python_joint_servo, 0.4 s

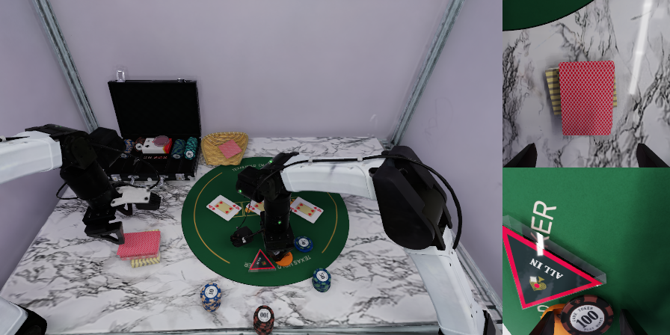R joints 52 129 101 -68 -4 -46, 245 -72 17, -11 -3 -99, 99 13 -11, 49. L joints -18 86 66 -66 10 65, 244 288 106, 1 -18 -98, -99 -11 1, 78. Camera -160 -6 637, 76 0 -65, 0 -100 1
right.servo_j([0.904, 2.248, 1.764, -1.183, -0.069, -0.806])
right.gripper.move(0.049)
left.servo_j([-0.321, 1.508, 1.146, -1.156, 0.179, 1.137])
left.gripper.move(0.078)

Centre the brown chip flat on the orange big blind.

right.servo_j([0.903, 2.249, 1.759, -1.178, -0.075, -0.806])
right.gripper.move(0.047)
left.gripper.move(0.080)
